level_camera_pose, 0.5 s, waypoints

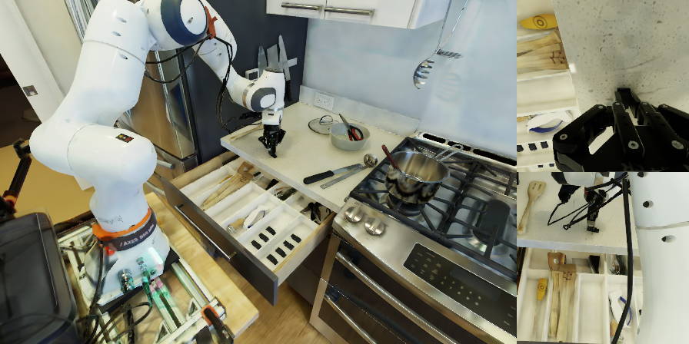R 52 616 934, 1 100 0, 81 -1 58, 17. Camera 638, -1 62 79, 100 1 0
R513654484501600500581499558017

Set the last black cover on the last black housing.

R513654484501600500581499558000
